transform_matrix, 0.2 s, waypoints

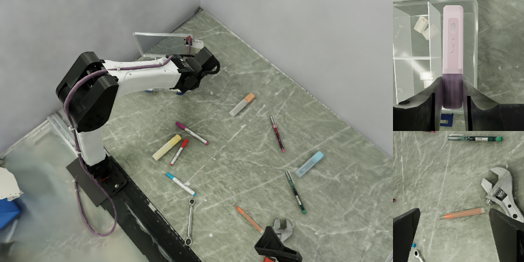R 239 -220 142, 86 17 -48, -12 -86 -50, 89. L 432 347 47, 40 57 -72, 68 -71 -18, 23. Camera 162 4 748, 21 22 -95, 72 -69 0
right matrix: 0.497 -0.116 0.860 0.239 -0.486 -0.858 0.165 -0.220 0.719 -0.500 -0.483 0.142; gripper: 0.089
left matrix: 0.615 0.680 0.399 0.432 0.415 -0.710 0.569 0.347 0.670 -0.185 -0.719 0.047; gripper: 0.023

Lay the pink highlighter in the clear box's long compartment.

right matrix: 0.496 -0.115 0.860 0.239 -0.486 -0.858 0.165 -0.220 0.719 -0.500 -0.482 0.142
left matrix: 0.640 0.662 0.390 0.425 0.393 -0.718 0.575 0.346 0.661 -0.215 -0.719 0.041; gripper: 0.012
